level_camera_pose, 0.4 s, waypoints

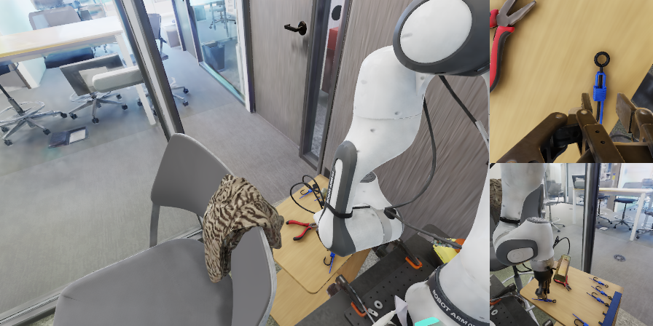R 228 768 395, -3 100 -2, 89 2 -46, 31. Camera 840, -6 67 74, 100 9 0
R557692349497600498589502454031

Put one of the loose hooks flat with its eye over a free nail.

R557701349498600498589501454031
